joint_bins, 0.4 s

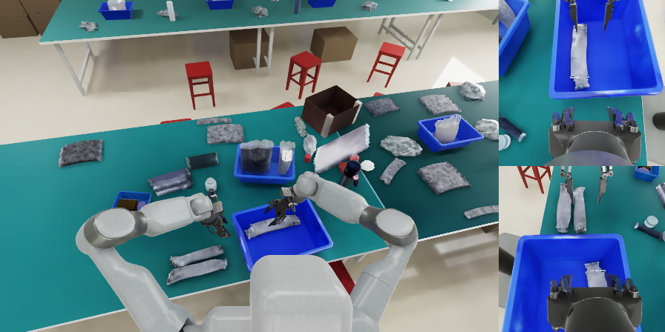R joints 47 53 -96 81 53 -8 -58, 525 -61 224, -6 47 -88, 96 27 7, 64. L joints 112 56 -60 -104 -83 24 23, 474 121 221, 16 -36 -92, -96 -28 -6, 64. Camera -62 53 1345, 63 -2 -78, 0 -100 2

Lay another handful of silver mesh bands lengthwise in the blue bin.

123 135 132 150 135 109 154 184 116 102 152 115 152 115 134 185
